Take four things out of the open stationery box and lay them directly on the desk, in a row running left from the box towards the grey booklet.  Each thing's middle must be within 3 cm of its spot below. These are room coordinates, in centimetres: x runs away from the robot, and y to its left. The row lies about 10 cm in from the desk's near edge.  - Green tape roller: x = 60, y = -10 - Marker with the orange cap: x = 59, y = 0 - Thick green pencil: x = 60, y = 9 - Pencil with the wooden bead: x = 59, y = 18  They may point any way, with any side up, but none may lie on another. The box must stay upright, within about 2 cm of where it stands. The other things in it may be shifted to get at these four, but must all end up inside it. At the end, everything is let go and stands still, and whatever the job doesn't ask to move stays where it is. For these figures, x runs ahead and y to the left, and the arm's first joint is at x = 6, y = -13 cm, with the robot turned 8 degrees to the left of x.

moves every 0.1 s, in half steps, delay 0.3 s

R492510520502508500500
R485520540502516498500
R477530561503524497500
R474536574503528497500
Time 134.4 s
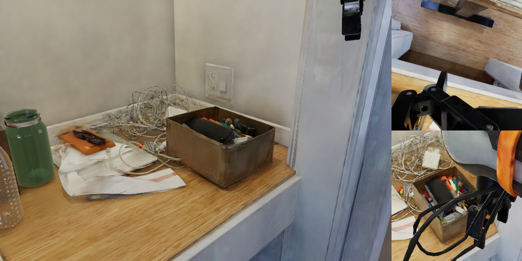C523 R556519370504597475455479413089e615437286

R471536580503530497500
R469532581502530498500
R469530581502532498500
R467530581502532498500
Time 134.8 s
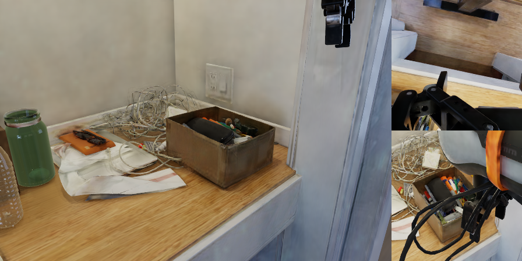C523 R553524377503597477447482417089e611435290

R468530583503532497500
R470530583503532497500
R470530583503532497500
R470530583502532498500
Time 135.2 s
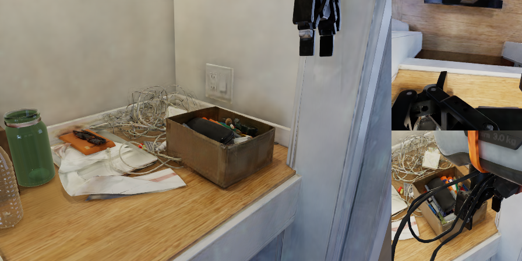C523 R549529387501598478436484425089e604433298

R470532583502532498500
R470532585503532497500
R468534585503530497500
R468532585503530497500
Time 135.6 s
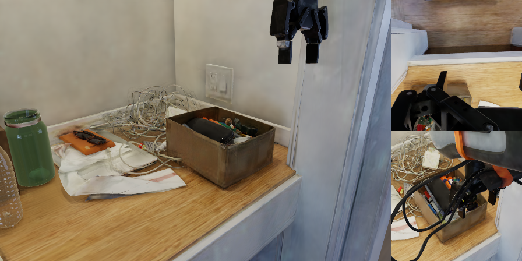C523 R545534397500598480426486435089e596432306

R468532585503530497500
R470532585503532497500
R470534585503532497500
R470534585503532497500
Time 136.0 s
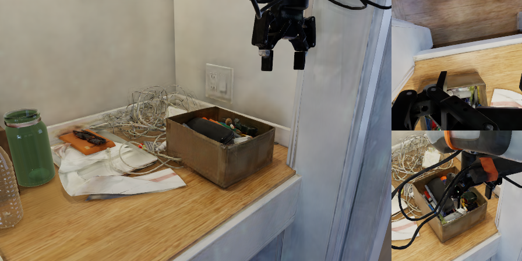C523 R541539408499598482417489445089e588433314

R471534587503532497500
R469534587503532497500
R469534587503530497500
R469534587503530497500
